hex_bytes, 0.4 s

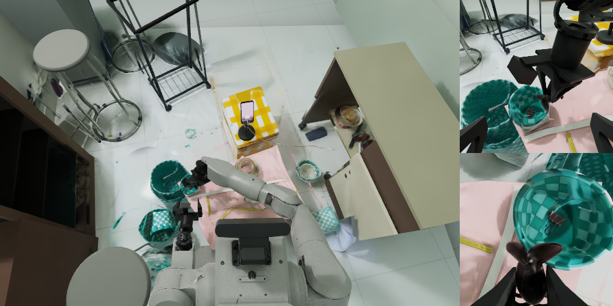R -186 1406 448, -24 96 -15, -54 -1 84, 26. L -210 1268 312, -2 36 93, 100 3 1, 89. Camera 1511, -1 91 41, 100 1 0

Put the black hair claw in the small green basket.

8FA9498776FF80BB7AFFF800800800800800800047
